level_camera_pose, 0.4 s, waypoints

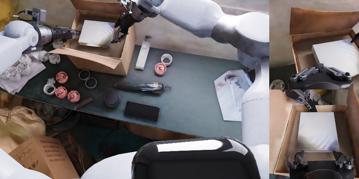R -91 778 588, -52 85 12, 16 -4 99, 82. L -237 787 608, 48 67 57, 86 -24 -45, 0. Camera 989, 0 92 39, 100 0 0
R477694397448585512516496599082 L441697402548567557586476455000

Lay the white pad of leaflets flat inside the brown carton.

R475695397447584512514495599081 L446698402552565555584474452000
